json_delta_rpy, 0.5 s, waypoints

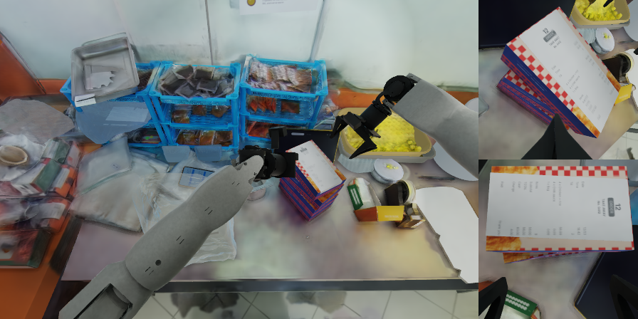R 632 -268 262, -25 51 -82, 89 45 0, 89. L 550 -93 267, 42 -60 -68, -34 -80 50, 0. Base. Head 0 55. Camera 161 60 849, 58 0 -82, 0 -100 0

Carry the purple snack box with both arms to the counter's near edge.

{"right": {"position": {"x": 2.7, "y": 3.5, "z": -52.5}, "rotation": {"roll": 0.4, "pitch": -0.4, "yaw": -0.2}, "grip": 1.00}, "left": {"position": {"x": 1.8, "y": -16.7, "z": -69.5}, "rotation": {"roll": 5.8, "pitch": 1.1, "yaw": 3.1}}}
